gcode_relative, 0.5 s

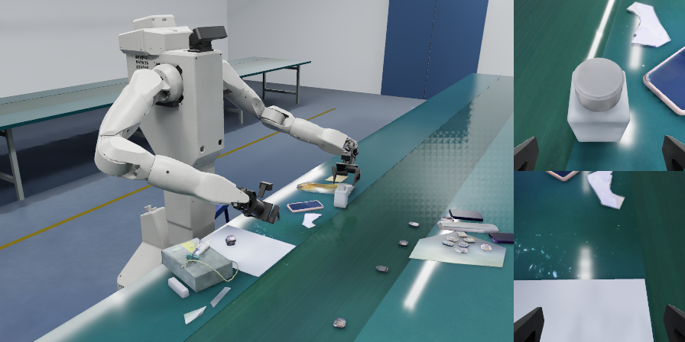R 507 -115 150, -1 80 -60, 100 1 0, 84. L 538 487 96, 20 -81 -55, -97 -24 0, 89. Camera 1376 -1436 904, -54 77 -34, 82 57 0

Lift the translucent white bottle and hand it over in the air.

T1 G91 G1 X0.0 Y0.0 Z0.0 A0.0 B0.0 C0.0 S85.0
T2 G91 G1 X7.5 Y-19.5 Z-30.7 A0.0 B0.0 C0.0 S88.8
